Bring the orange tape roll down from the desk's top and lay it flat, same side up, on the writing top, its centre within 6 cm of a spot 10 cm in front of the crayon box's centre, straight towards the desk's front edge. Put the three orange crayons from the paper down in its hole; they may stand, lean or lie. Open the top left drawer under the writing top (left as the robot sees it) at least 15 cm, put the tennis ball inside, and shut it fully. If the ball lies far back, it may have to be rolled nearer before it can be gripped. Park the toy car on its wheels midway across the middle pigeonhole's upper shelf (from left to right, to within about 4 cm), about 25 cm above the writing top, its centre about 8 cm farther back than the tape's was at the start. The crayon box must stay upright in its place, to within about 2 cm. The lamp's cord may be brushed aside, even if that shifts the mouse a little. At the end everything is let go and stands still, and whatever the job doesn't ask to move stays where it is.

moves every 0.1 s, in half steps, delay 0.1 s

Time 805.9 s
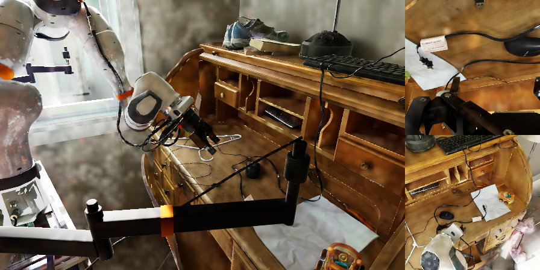C525 R511612459571569484519504598089e384502474

R540496460505504497500
R546498452505504497500
R537498465505502497500
R540498460503502495500
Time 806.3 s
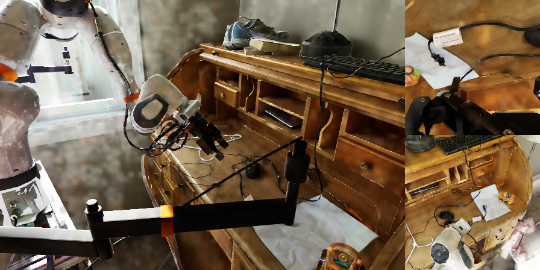C525 R518612448571568481524503597089e392502470

R543500455503504495500
R550502449503504495500
R540502462503502495500
R545504456503502493500
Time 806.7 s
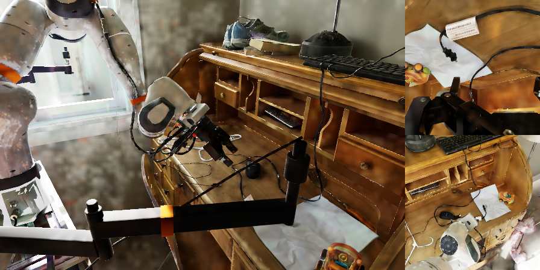C525 R525612439570568478528502596089e399503466

R547506454501504494500
R553508446501506494500
R545508463501504494500
R546510460501504494500
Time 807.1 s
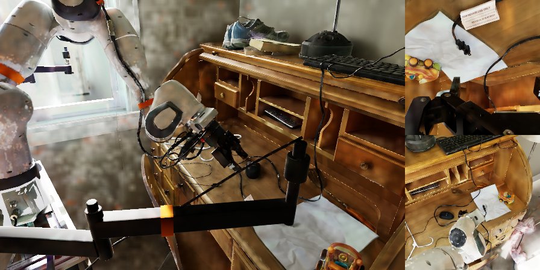C525 R530612430570567476532501595089e405504463

R549512456501504494500
R556512448501504494500
R546510460
R548512458501504496500
